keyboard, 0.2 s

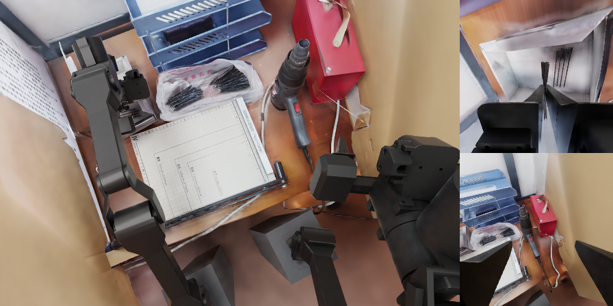R 201 404 106, 7 57 82, 100 1 -9, 86. L -299 717 314, -27 92 29, 24 36 -90, 1. Camera 809, 0 97 23, 100 0 0

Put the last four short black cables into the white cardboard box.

L> a4 f33 w4 k2 l1 x1
